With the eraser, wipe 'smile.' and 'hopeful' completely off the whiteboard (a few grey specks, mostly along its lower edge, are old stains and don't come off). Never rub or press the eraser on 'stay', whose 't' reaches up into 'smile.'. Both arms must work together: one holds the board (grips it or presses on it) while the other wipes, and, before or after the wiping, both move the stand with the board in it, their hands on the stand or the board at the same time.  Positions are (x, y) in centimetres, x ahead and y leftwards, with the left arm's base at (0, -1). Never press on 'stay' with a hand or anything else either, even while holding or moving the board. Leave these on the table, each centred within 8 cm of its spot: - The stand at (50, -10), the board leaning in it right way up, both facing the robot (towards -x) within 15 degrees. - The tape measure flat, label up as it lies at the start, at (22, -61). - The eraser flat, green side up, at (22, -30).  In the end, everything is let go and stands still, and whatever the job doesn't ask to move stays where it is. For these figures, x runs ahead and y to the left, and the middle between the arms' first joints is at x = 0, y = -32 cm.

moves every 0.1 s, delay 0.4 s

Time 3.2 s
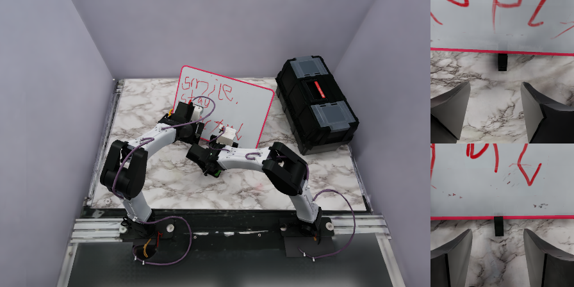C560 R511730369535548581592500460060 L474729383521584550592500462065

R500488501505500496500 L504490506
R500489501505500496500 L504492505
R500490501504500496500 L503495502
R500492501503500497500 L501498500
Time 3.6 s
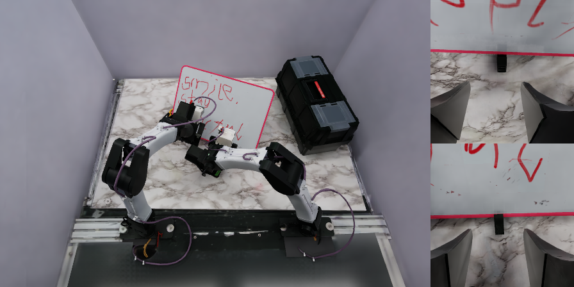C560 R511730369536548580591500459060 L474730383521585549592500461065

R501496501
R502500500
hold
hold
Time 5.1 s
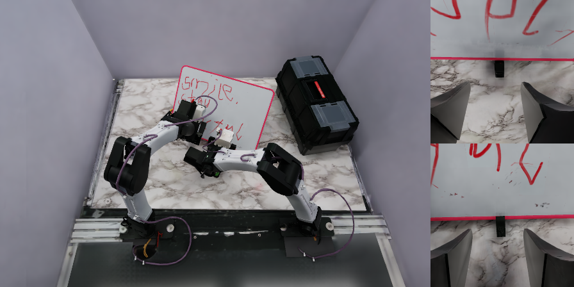C560 R511731370537542583591499460060 L475730385522584549591500459065

R508508503 L500518500
R509508502 L500520499
R510508502498500498500 L499519499
R510508502498500498500 L499515498
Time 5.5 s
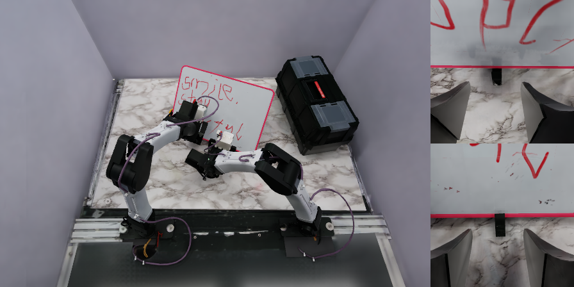C560 R511734370536542583592500461060 L477732386523583550591500459065

R508507501 L498512498
R503502501 L498510497
L498510497
L497510496
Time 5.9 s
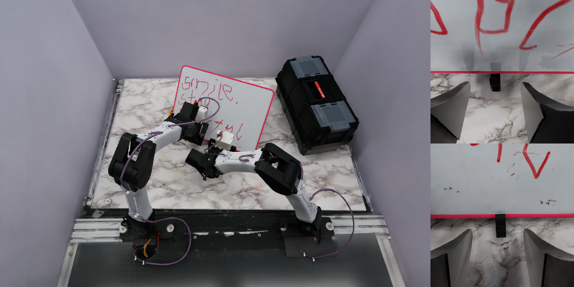C560 R512735370536542583592499461060 L478735387523584550591500458065

L497510496
L497509496
L499505499
hold
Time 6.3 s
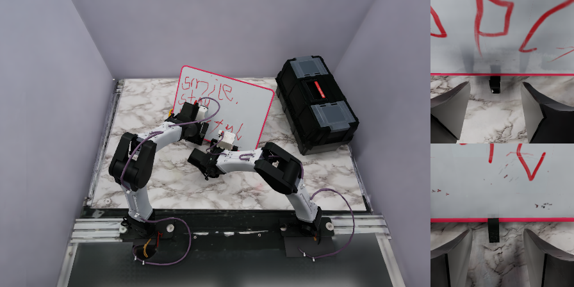C560 R513736371537542583592497460060 L478735387523583550591500458065

hold
hold
R500498500
R500498500
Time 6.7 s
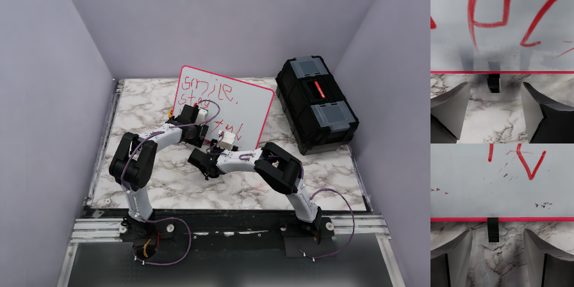C560 R513736371537542583592497460060 L477738386523584550591500458065

R500498500
R500497500
R500497501
R500497501
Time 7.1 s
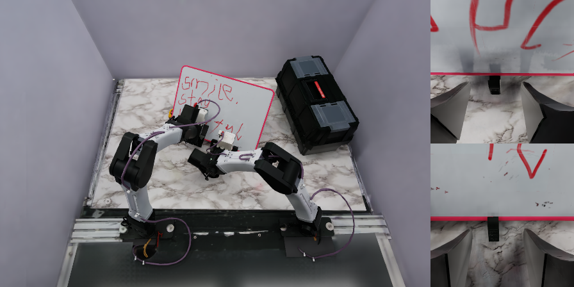C560 R513736371537543583592497461060 L477738386523583550591500459065

R500498501
R499498500
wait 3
R500500500500500500460 L499500499499501500460
R500500500500500500460 L499500499499501500460
R500499500500500500460 L499500499500501500460
R500500500500500500478 L500500499500501500474
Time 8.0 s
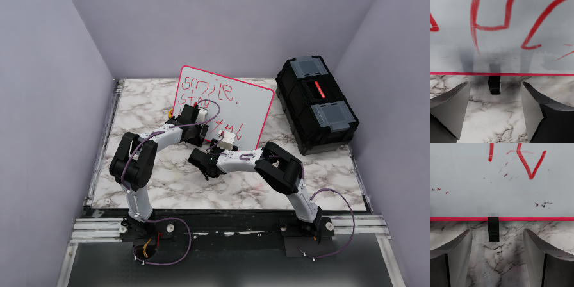C560 R513736371537543583592498461060 L477738386523583550591500459065

R500500500500500499483 L500500499500501500479
R501500500500500499488 L499500499500501500487
R501500500500500499488 L499500499500501500487
R501500500500500499488 L499500499500501500488
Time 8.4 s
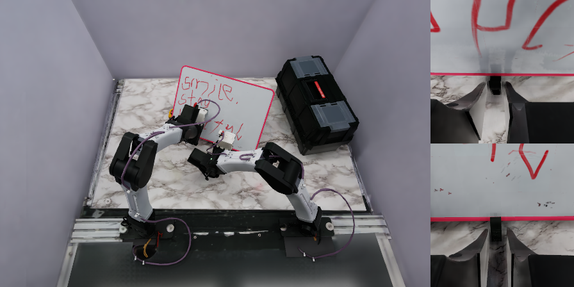C560 R513736371536543583592499461015 L478738386523583550591500459018

R506496500500498499490 L503497497500499501490
R510493501500496499490 L507493495500497501490
R519490501500493499490 L513491492500493501490
R525488503500490498490 L518489490500489501490
R530488506501487498490 L521489488500486501490
R530489510502485498490 L522489489501484501490
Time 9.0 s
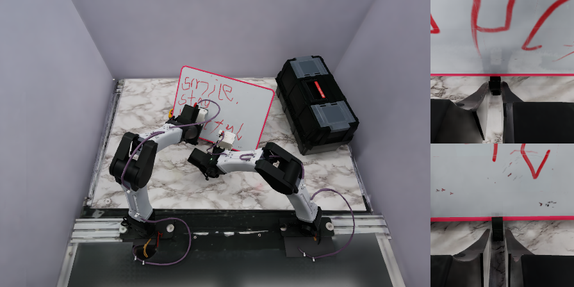C560 R513736371535543583592499461013 L478738386523583550591499459014

R529490514503483499490 L521489490501482502490
R528491516504483499490 L521490492502481503490
R528491517504483498490 L521491493502480503490
R526491517505484498490 L520492494502481503490
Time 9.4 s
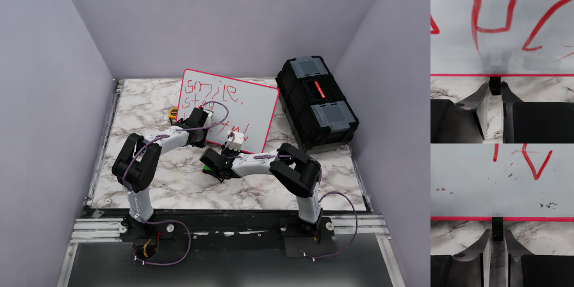C560 R522735369527546585595499470013 L486737381521584550594497466014

R518491515505487498490 L513492497502484503490
R513493514505488498490 L509494498501486503490
R510494513505490498490 L506495499501487503490
R509495512505491499490 L506496499501488503490
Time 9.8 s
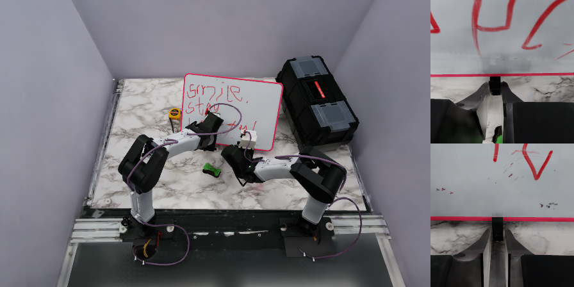C560 R533735370513548587599500485013 L495737377513584553598497480014

R508496510505492499490 L505497498501490503490
R505495508505494499490 L502497500501492503490
R503497507504495499490 L501498500501493503490
R503499507504495499490 L501500500501493503490
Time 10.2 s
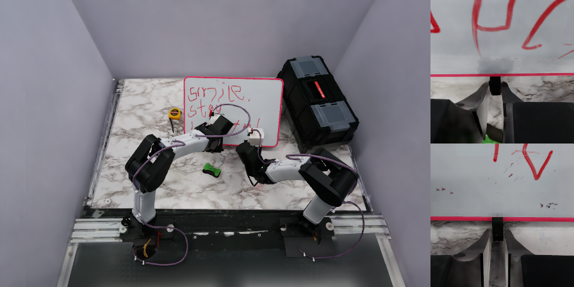C560 R538735372504548588600500495013 L500737375507584554599498490014

R504501506504495499490 L501502500500493503490
R505502506503495499490 L502503499500494503490
R503502505503496499490 L501503499500495503490
R502501505503497499490 L499502500500496503490
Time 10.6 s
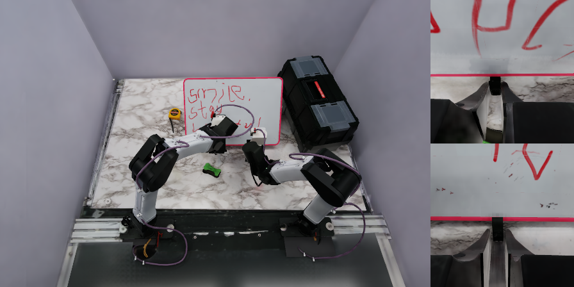C560 R540735373500547588600499500013 L502737374504584555600498495014

R500501503502498499490 L498502500500497503490
R500501503 L497502500499497503490
R499501503 L497501500499497503490
R499501503 L497502500499497503490
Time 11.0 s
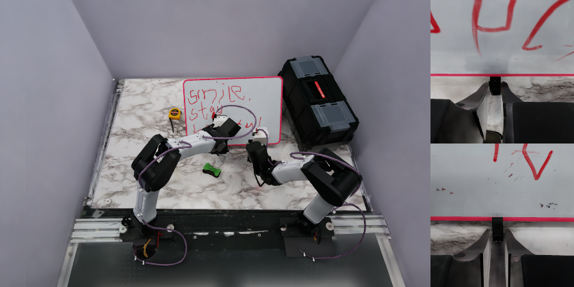C560 R542736374498546589600499503013 L504738374502583555600498499014

R499500503 L497501500500498502490
R499500503 L497501500
R499500503 L497501500
R499500502 L497501500
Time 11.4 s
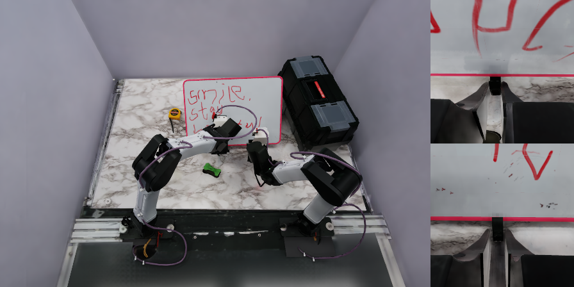C560 R542736374497546589600499503013 L504738374501583555600499500014

L497501500
L498501500
L498501500
L498501500
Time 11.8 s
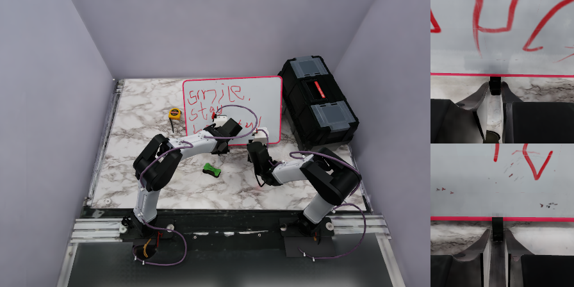C560 R542736374497545589600499504013 L504738374500583555600499502013

R500500500500500500538 L498501500499500501538
R500500500500500500538 L498501500499501501538
R500500500500500501533 L499501499500501501533
L503497501
L505495502
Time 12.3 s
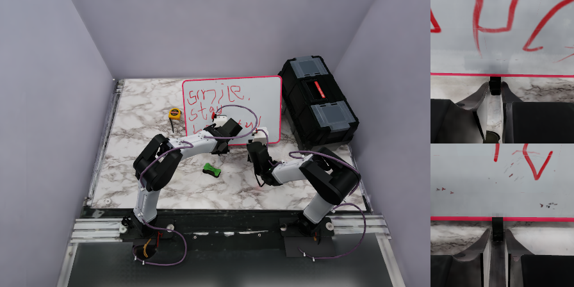C560 R542736374496544590600499505013 L504738374499583555600499502013

L503495503
L504495503501499497500
R499482493 L504477495
R500465486 L504458488
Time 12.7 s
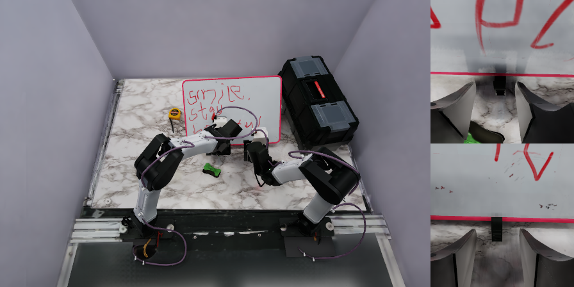C560 R542736375497544590600496506050 L502739373497584554600503501050

R503446483500499501500 L489447486503503497500
R504436483501497501500 L477437489505507495500
R504444486499495498500 L464445495506509494507
R504454489497494496500 L455462496503512496507
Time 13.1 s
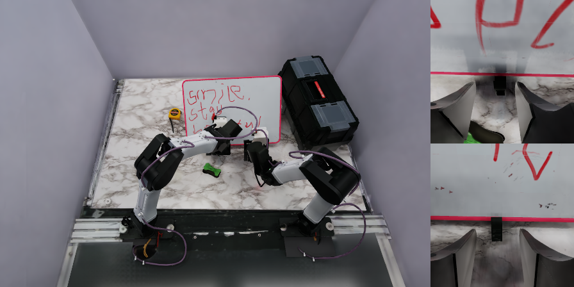C560 R543735374497545589600497505050 L502739372496584553600504501050

R504463490495492495500 L454479499501513498505
R503476491495493494500 L471490500500512498500
R504472492496492495500 L476489502502514496500
R504466493497492496500 L477485504504515494500
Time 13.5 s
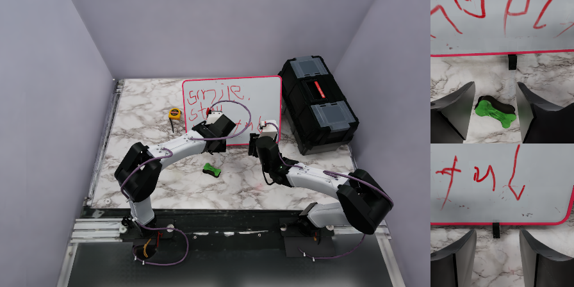C560 R544717372495539592600503505050 L498724370502581558600500497052

R505456495498491497500 L469482505505516493500
R502462496499492498500 L478481506505513493500
R502462494499491498506 L481484509507514492508
R503465492498490497506 L482489511507514491508
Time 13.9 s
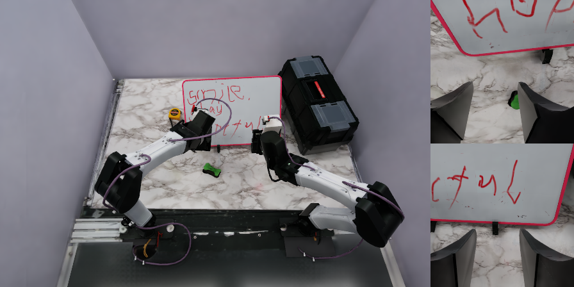C560 R546706369491541591600501509050 L482719370506581558599501488057

R504457493498490497500 L475493512507515490506
R505448493500490498500 L469494519510513488506
R504447492500489499500 L473493523513514486505
R504451490499489498500 L478496525514515484500
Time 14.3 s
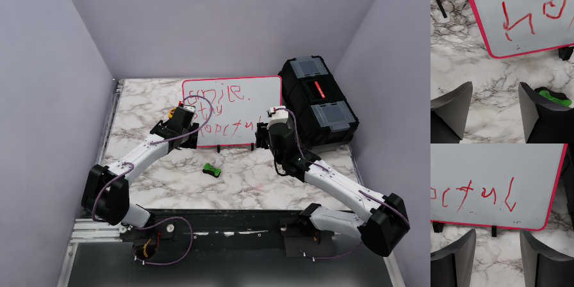C560 R548695369487541590599501513053 L470715372514579560598498481062

R505454489499489497500 L482497530515515484505
R504454489499488497500 L486499535516515484505
R504454489499488497500 L488503539516515484500
R504454489499488498505 L493506541515516487506
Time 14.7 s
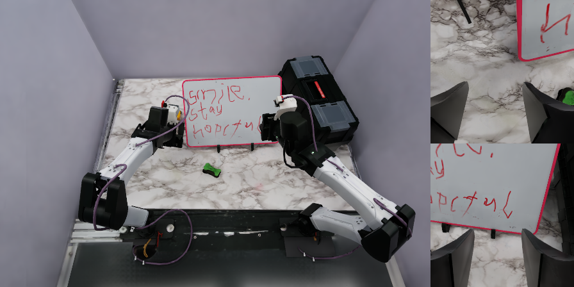C560 R550680369483539590598501518055 L456718376521575562597492477069

R503455489498488498505 L496503543516517490506
R502458489497488497500 L500498545517517492500
R500473490497490497500 L505490552518519496506
R497488490497491497500 L507483559519519500505
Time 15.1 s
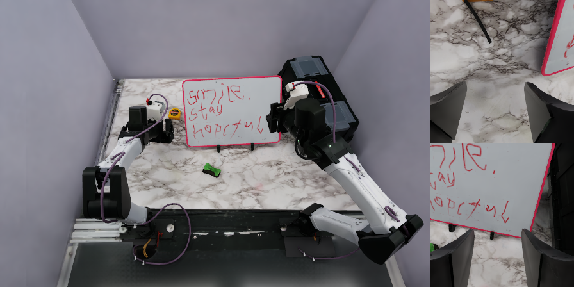C560 R553667369478538590597501524055 L447719384532567568594484471074

R496502490496493497500 L510481559519519502500
R496502492497494498500 L510483544515516502500
R497498494499496499500 L512487535512514502506
R497496496500496499500 L513488529510513502506
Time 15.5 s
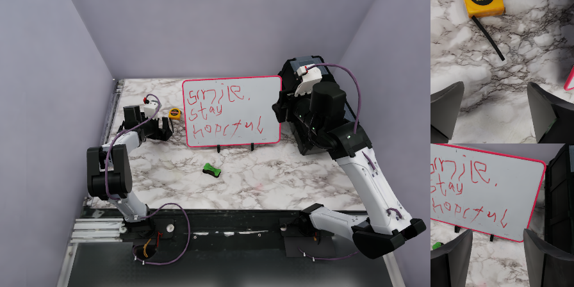C560 R555651368472537589596501529060 L443727395543560567590480460083

R498495497501497499500 L513488529509513501500
R498494498 L513491526508512501500
R499496499 L513493520506511500500
R499498499 L513494515505510500500
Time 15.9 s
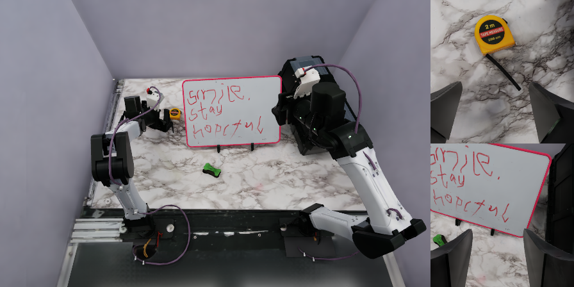C560 R555653367470540587595500532060 L443726407547556569586488451086

L513494513504509499500
L513494512503509499500
L513494512503509498500
L513495512503509498500
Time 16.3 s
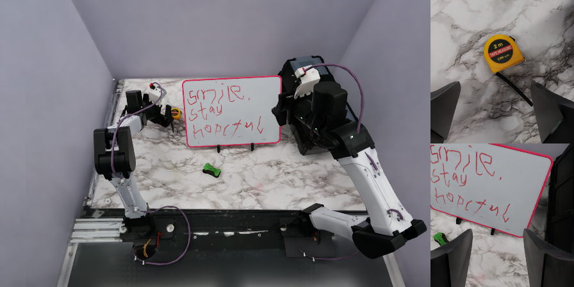C560 R554652366469540586594499534060 L443726415548554569583496445090

L512495509502508498500
L512495505502507497500
L512494503501507497500
L512494502501506496500
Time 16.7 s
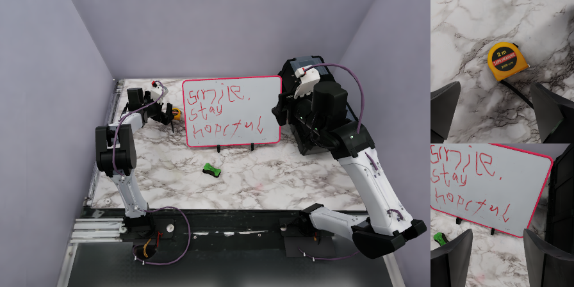C560 R554652366469540586594499535060 L444726418549553569582500442090

L512494502501506496500
L512494503502506496500
L510494502501506496500
L508496501501504497500
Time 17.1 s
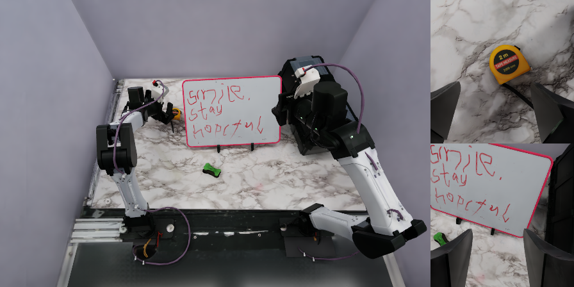C560 R554652366469540586594499535060 L444726420550553568581501441090

L504498500
hold
hold
hold
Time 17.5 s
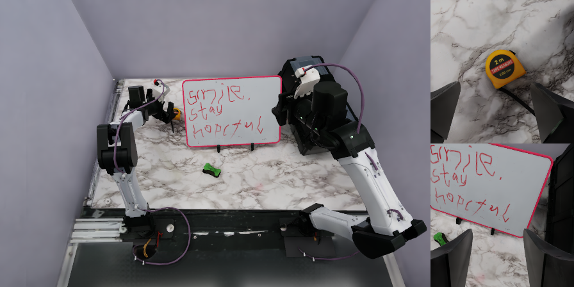C560 R554652366469540586594499535060 L446725421554551567578500438090

hold
hold
L508507503
L517513505
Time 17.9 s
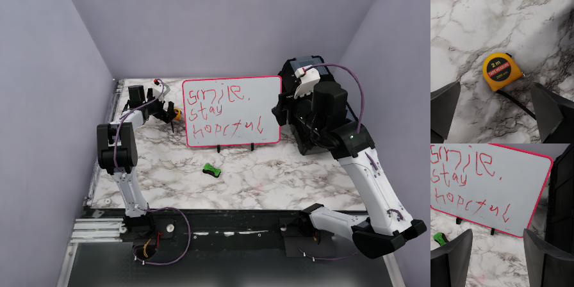C560 R554652366469540586594499535060 L447724421556550566577499436090

L519520508
L516524511
L505518509500496501500
L500514511500495501500
L497509512502495501500
L499508513502495500500
L498505512502496500500
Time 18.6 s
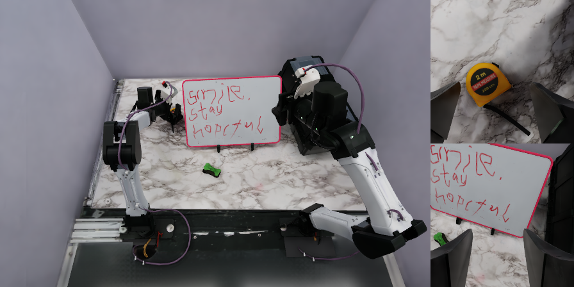C560 R554652366468540586594499535060 L455730421559551563574498433090

L498505511501496500500
L499503511502496501500
L500501512503496501500
L501501513503496501500
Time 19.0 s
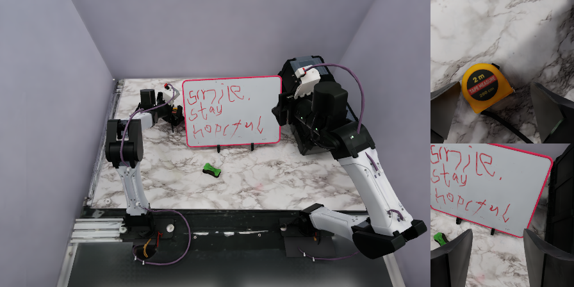C560 R554652366468540586594499535060 L455734423557551564575498434090

L501501513502496500500
L499501512502496500500
L497498510502496500500
L497496509502496500500
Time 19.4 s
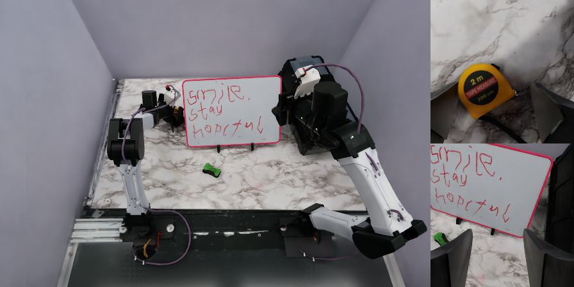C560 R554652366468540586594499535060 L456738423557552563575498434090

L496496508502496500500
L496496508502496500500
L497496508502496500500
L497496507502497501500
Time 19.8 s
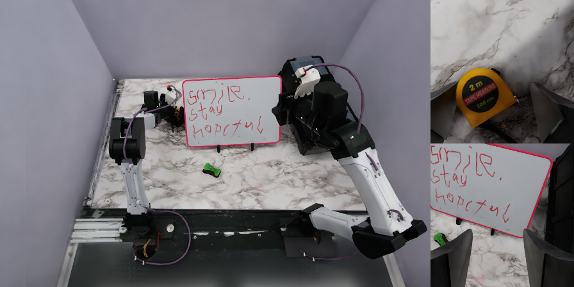C560 R554652366469539586594499535060 L457739425557552563575498434090

L498496505
L499498503
hold
hold
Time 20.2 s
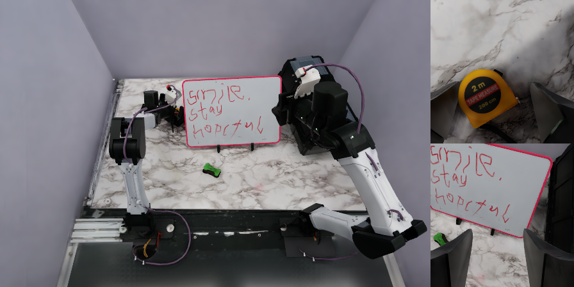C560 R554652366469539586594499534060 L457739425556552564576498435090

hold
hold
L500500500500500500460
L500500500500500500460
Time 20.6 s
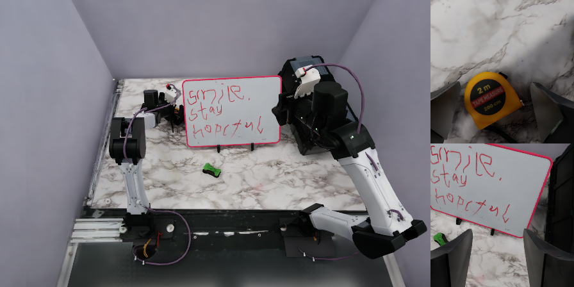C560 R554652366469539586594499534060 L456738427555551566577499437090

L500500499500500500460
L500500499500501499460
L500500499500500499460
L500500499500500500460
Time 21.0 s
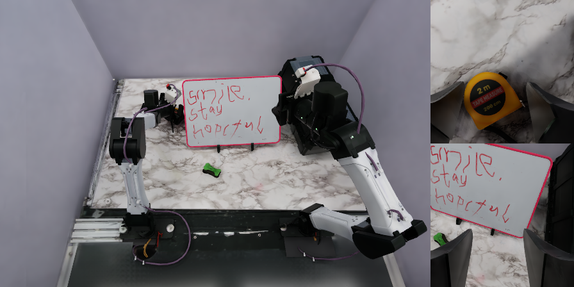C560 R554652366469539586594499534060 L456738427555551566577499437079

L493483490
L487467481
L485454466502502500490
L485441452506504501490
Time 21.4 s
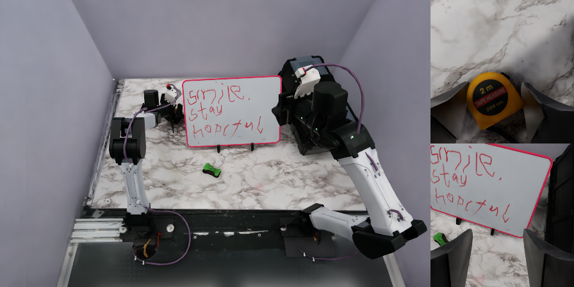C560 R554652366469540586594499534060 L456738427555551567578500437066

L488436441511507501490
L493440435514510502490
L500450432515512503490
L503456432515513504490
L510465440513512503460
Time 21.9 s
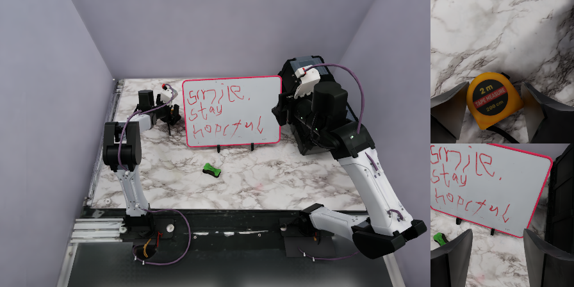C560 R554652366469540586594499534060 L452729418554550567578500437066

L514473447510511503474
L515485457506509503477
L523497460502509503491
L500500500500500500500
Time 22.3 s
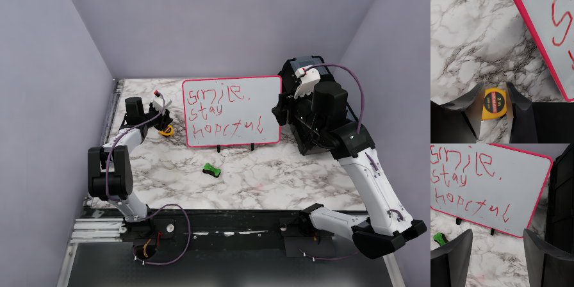C560 R554652366469540586594499534060 L452712399559541570573511432025

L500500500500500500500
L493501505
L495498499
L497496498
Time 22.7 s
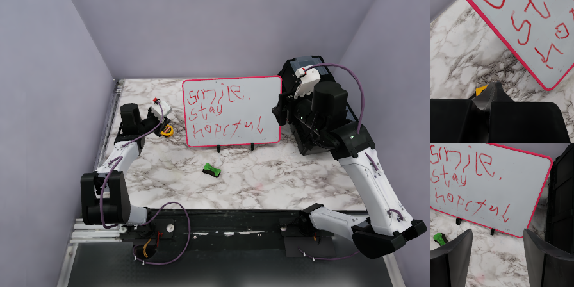C560 R554652366469540586594499534060 L456703389563535570567520429000

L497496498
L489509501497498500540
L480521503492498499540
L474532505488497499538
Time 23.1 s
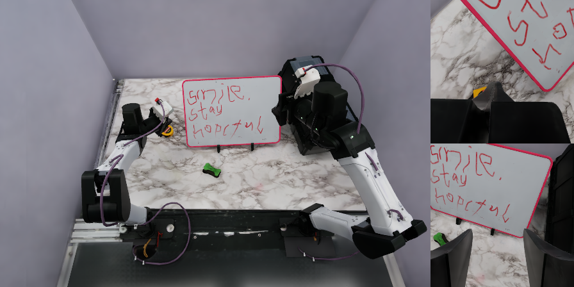C560 R554652366469540586594499534060 L456704390563535569567519429000

L478533504487499498507
L484531501488501499540
L489524499490502499540
L490520499491502499535
L491520498491502499509
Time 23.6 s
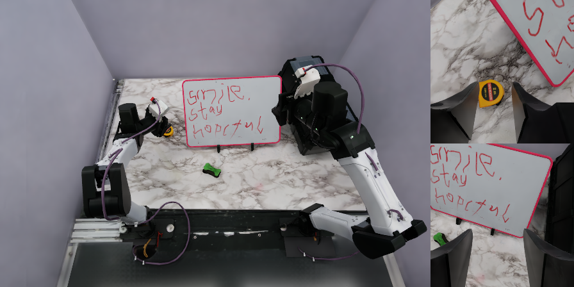C560 R554652366469540586594499534060 L451707392560538570570516431041

L493518496492502498500
L494516495493502498500
L496514495494502499500
L496512496494503499500
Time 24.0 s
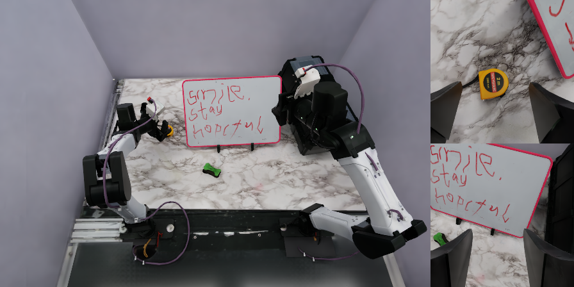C560 R554652366469540586594499534060 L445716395559545567572508431088

L496511496495503499500
L496512496494502499500
L497511494495502498500
L499509494496502498500
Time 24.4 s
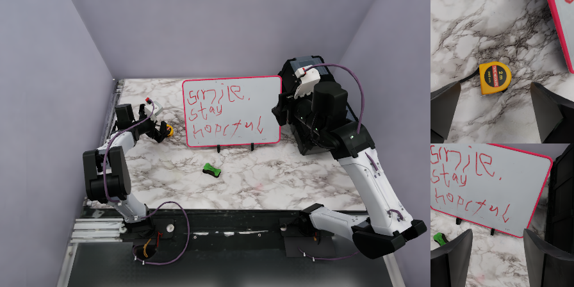C560 R554652366469540586594499534060 L443720395559548566573504432090

L500506494497503499500
L501505494497503499500
L502505494497503499500
L502505495497503499500
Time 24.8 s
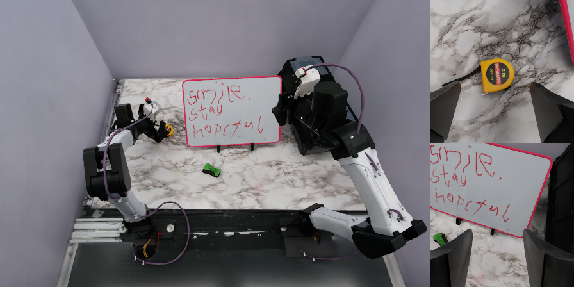C560 R554652366469540586594499534060 L441722396558549565573503432090

L501504495497502499500
L501503496
L500501498
hold
